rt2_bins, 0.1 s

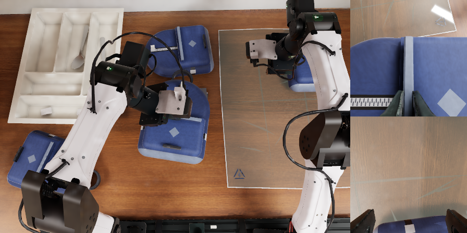R 508 -192 130, 20 14 -97, 98 7 21, 67. L 298 76 200, -4 -63 -77, -99 10 -3, 9. Camera 59 55 896, 32 3 -95, 5 -100 -2

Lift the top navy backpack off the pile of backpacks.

0 126 135 128 129 129 129 72 125 128 127 128 128 123 255
